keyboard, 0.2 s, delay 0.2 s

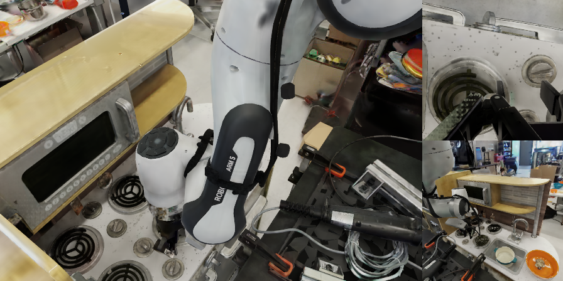R -77 730 343, 2 100 -2, -40 -1 -92, 47. Camera 867, 0 74 67, 100 0 0

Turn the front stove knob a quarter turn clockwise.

> a5 f10 s10 q3 z5
